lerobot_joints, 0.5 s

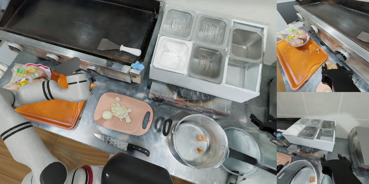R joints 2 51 -57 -95 -84 -78 170, 409 -407 310, 71 22 -67, 29 -96 0, 62. L joints -58 -43 133 109 106 88 73, 376 374 184, 32 36 -88, 75 -66 1, 48. Camera 146 20 901, 34 11 -93, 31 -95 0
{"right_j1.pos": 1.7, "right_j2.pos": 50.6, "right_j3.pos": -56.7, "right_j4.pos": -95.3, "right_j5.pos": -83.5, "right_j6.pos": -77.8, "right_j7.pos": 169.5, "right_grip.pos": 98, "left_j1.pos": -58.1, "left_j2.pos": -43.5, "left_j3.pos": 132.9, "left_j4.pos": 109.2, "left_j5.pos": 105.9, "left_j6.pos": 87.7, "left_j7.pos": 72.9, "left_grip.pos": 76}

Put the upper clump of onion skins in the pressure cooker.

{"right_j1.pos": 1.7, "right_j2.pos": 50.6, "right_j3.pos": -56.7, "right_j4.pos": -95.3, "right_j5.pos": -83.5, "right_j6.pos": -77.8, "right_j7.pos": 169.5, "right_grip.pos": 100, "left_j1.pos": -62.1, "left_j2.pos": -44.0, "left_j3.pos": 131.5, "left_j4.pos": 112.6, "left_j5.pos": 103.5, "left_j6.pos": 90.5, "left_j7.pos": 71.2, "left_grip.pos": 66}
